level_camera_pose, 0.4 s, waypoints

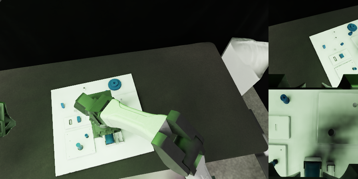R -105 788 260, -7 97 24, 97 1 25, 48. L -406 619 239, 13 73 68, 99 -3 -16, 35. Camera 827, 0 86 51, 100 0 0
R474697315493597524597501525048 L398655310513573568599497484035

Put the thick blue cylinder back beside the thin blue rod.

R474697315493597523597501525048 L398655310512573567599498484034
